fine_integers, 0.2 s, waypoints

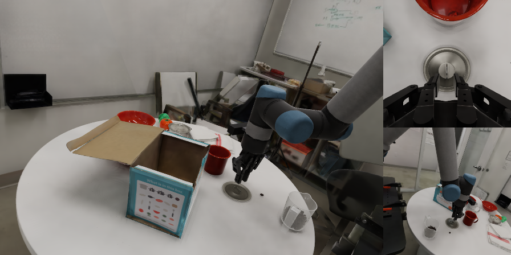R 533 -165 63, 0 -1 -100, -15 -99 1, 24. Camera 237 520 506, 57 -71 -40, -70 -68 22
53319,-16469,6340,31253,-2423,-22,2363

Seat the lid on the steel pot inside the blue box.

53325,-16479,5518,31307,-2339,-78,2373
